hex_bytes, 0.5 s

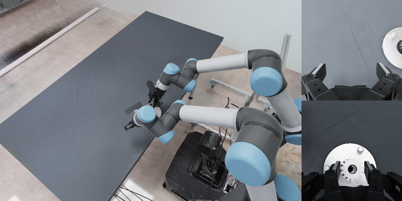R 2 983 708, -40 90 -18, -41 0 91, 40. L -93 950 549, -27 90 36, 80 0 59, 85. Camera 1081, 0 80 60, 100 0 0

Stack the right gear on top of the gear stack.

7F780A80B800800800FFF800800800800800800016
